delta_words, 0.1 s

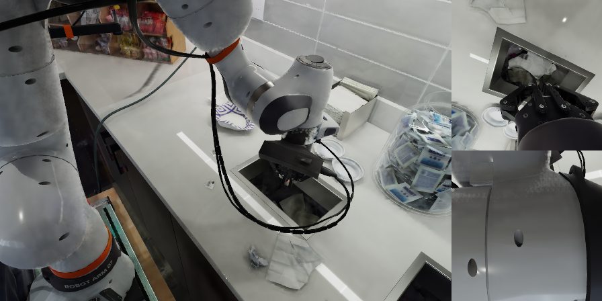R 169 572 491, 0 100 -2, -88 1 48, 14. Camera 601, 0 68 73, 100 0 0

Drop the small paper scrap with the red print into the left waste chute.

R right 6 up 7 away 12 tipaway 1 tipright 1 close 14
